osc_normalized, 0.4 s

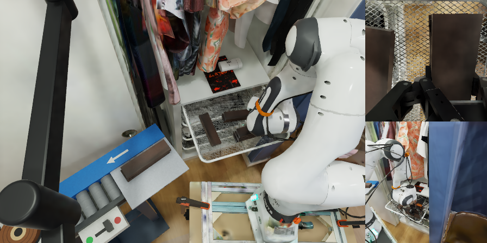R -28 -367 -106, 0 0 -100, -31 95 -1, 46. Camera 322 146 968, 1 -45 -89, -100 -2 0

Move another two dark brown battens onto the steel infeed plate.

[0.049, 0.029, 0.351, 0.020, 0.038, 0.000, 0.87]
